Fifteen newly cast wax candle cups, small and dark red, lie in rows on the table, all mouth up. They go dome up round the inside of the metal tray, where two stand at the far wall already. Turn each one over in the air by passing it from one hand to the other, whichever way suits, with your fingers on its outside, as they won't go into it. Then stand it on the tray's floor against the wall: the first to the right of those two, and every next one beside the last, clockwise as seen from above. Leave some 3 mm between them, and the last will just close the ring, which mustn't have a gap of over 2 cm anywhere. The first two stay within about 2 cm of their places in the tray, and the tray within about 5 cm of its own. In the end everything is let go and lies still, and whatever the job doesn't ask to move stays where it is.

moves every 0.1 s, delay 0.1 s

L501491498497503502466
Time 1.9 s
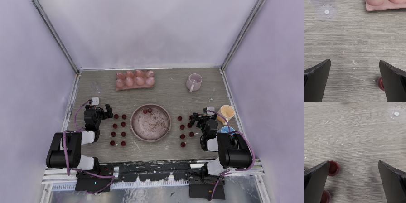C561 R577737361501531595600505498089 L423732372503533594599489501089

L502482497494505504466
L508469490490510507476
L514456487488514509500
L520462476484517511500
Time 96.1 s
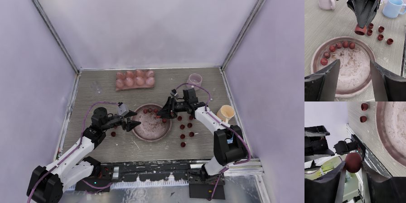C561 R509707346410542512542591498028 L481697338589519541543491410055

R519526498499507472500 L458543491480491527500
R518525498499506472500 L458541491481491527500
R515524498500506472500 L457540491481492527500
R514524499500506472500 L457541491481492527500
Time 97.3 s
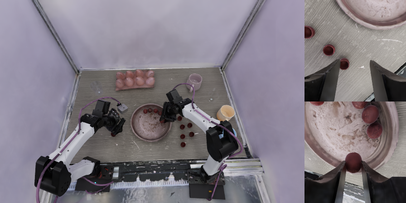C561 R517731349467591525592537488028 L451724335543585532571491430055

R514514499498509481500 L475520492489495517500
R513510499498508482500 L479517493490495515500
R512509498498507483500 L482515493490495514500
R511508496498507485500 L483515492491495513500
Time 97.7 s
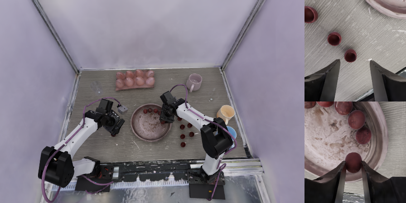C561 R518736350484595527596521483028 L445730335528592526576496435055

R512505495498506489500 L487510491492496509500
R512503495498505489500 L490508491493496508500
R511502496498505490500 L492508491493496508500
R510503496498505489500 L492510491492496509500
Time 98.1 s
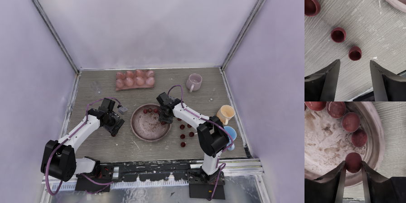C561 R519738350494596527597512480028 L443733335520595523578499437055

R510505494498505488500 L492511490491495509500
R511504494498504489500 L491509490492495508500
R511501494498504491500 L492506490494496506500
R511498495498503494500 L493503490495497504500
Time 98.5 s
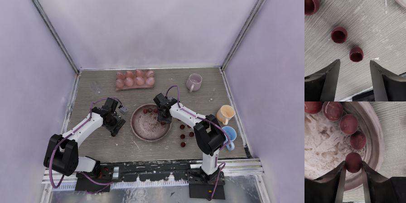C561 R519740350501596528597506478028 L442736335513597519579501439055

R510497496498503495500 L494502490495498503500
R509497495498502495500 L495502489495498503500
R509498495498502496500 L495502489495498503500
R508498495498502496500 L495502489495498503500
